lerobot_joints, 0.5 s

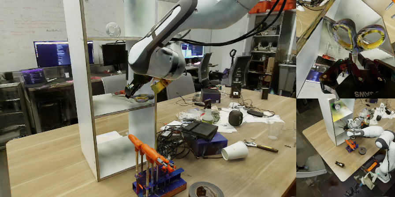R joints -9 24 13 -109 15 173 -41, 780 26 372, 64 10 -76, -37 91 -19, 20. Camera 80 428 596, 78 -56 -29, -58 -81 -1
{"j1.pos": -9.1, "j2.pos": 24.2, "j3.pos": 12.7, "j4.pos": -108.9, "j5.pos": 15.4, "j6.pos": 172.5, "j7.pos": -41.4, "grip.pos": 25}

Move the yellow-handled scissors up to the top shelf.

{"j1.pos": -9.0, "j2.pos": 24.7, "j3.pos": 12.6, "j4.pos": -108.3, "j5.pos": 15.4, "j6.pos": 172.5, "j7.pos": -41.4, "grip.pos": 0}
